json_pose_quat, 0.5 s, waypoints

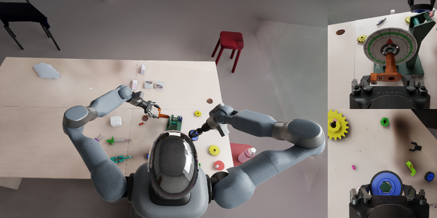R 361 -163 147, -1 42 -91, -56 75 35, 72. L 532 58 120, -6 -71 -70, -98 17 -9, 68. Camera -116 27 1247, 52 0 -85, 2 -100 1
{"right": {"position": [0.361, -0.163, 0.147], "rotation": [0.058, -0.286, 0.934, 0.207], "gripper": 0.072}, "left": {"position": [0.532, 0.058, 0.120], "rotation": [0.269, 0.579, -0.718, 0.279], "gripper": 0.068}}

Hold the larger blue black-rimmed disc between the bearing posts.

{"right": {"position": [0.414, -0.165, 0.180], "rotation": [0.133, -0.319, 0.894, 0.286], "gripper": 0.030}, "left": {"rotation": [0.269, 0.580, -0.717, 0.278], "gripper": 0.027}}
